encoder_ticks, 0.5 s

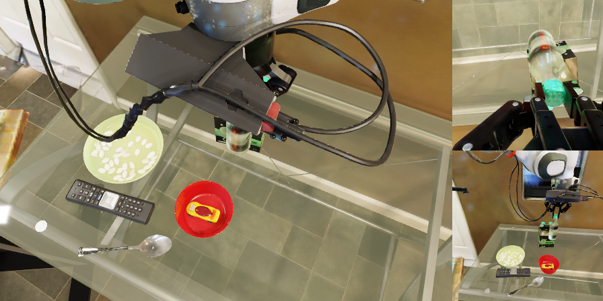R joints 2 18 2 -94 9 119 -56, 682 79 290, 11 16 -98, -83 56 0, 26. Camera 639 -186 633, 3 45 -89, 100 -7 0
2070,2258,2071,980,2149,3407,1413,26

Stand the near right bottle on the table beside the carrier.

2055,2402,2072,1127,2154,3404,1389,0
